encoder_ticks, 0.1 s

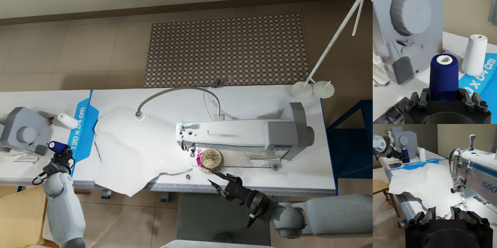R joints 8 34 -105 129 49 12 32, 290 40 148, 46 78 -42, 86 -50 0, 32. L joints 71 -49 -57 -65 -41 20 -2, 425 786 48, 68 52 -51, 61 -79 1, 50. Camera 152 1 1074, 36 15 -92, 5 -99 -14
2139,2429,855,3520,2605,2189,2410,32,2854,1495,1404,1308,1578,2270,2028,50

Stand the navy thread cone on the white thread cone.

2139,2429,855,3520,2605,2189,2410,32,2870,1514,1371,1245,1561,2326,2009,40
